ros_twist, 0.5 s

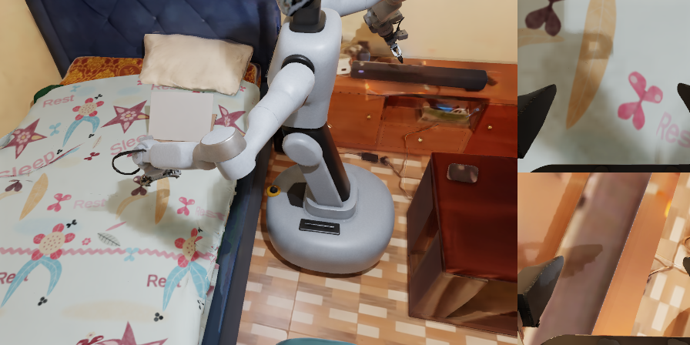R -397 -685 318, -49 -18 -86, -32 95 -2, 97. L 468 332 378, 22 -38 -90, -86 -51 0, 98. Camera -147 1185 1489, 18 -64 -75, -98 -21 -6

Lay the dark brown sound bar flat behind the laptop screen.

right_twist: {linear: {x: -0.113, y: -0.053, z: -0.065}, angular: {x: -0.07, y: 0.08, z: -0.62}}
right_gripper: {position: 0.098}
left_twist: {linear: {x: 0.001, y: -0.002, z: 0.000}, angular: {x: 0.00, y: 0.00, z: 0.00}}
left_gripper: {position: 0.098}
